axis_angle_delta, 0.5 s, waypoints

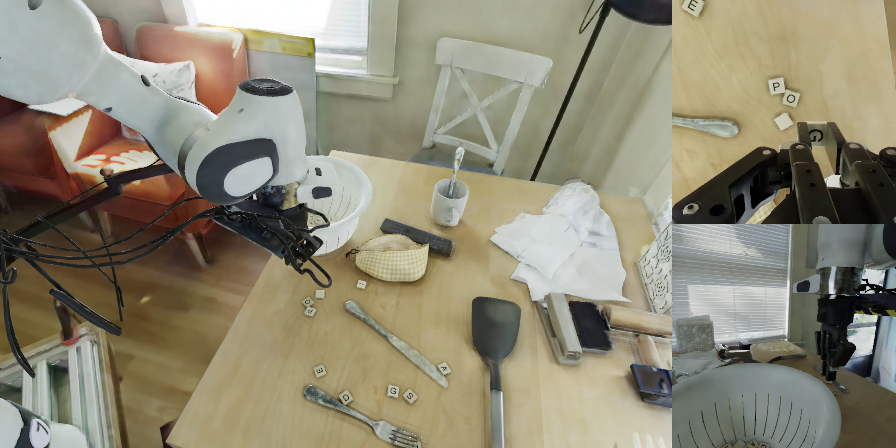R 481 100 142, 1 0 -100, -43 90 0, 17. Camera 328 -348 688, 35 63 -70, 87 -50 -2

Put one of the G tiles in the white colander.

position: 5.0 7.8 4.7; rotation: -0.51 0.81 -0.29 0.7; gripper: 0.0
